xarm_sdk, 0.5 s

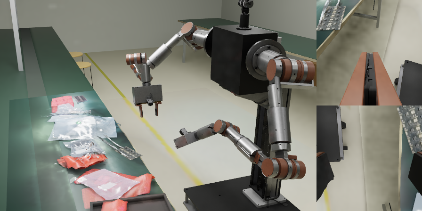R 500 -142 165, 1 27 -96, 100 -2 0, 72. L 434 98 100, 30 -77 -57, -93 -36 0, 0. Base. Camera 1045 1548 858, -31 -89 -34, -94 33 0
right.set_servo_cartesian([499.8, -142.1, 164.6, -179.9, -15.7, 88.7])
right.set_gripper_position(850)
left.set_servo_cartesian([433.9, 98.3, 99.7, 179.8, -55.5, -68.8])
left.set_gripper_position(0)
base.move(0.0, 0.0, 0.0)

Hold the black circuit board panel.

right.set_servo_cartesian([499.9, -142.1, 164.7, -179.9, -15.7, 88.7])
left.set_servo_cartesian([433.9, 98.1, 99.9, 179.8, -55.6, -68.8])
base.move(23.1, 10.3, 0.0)
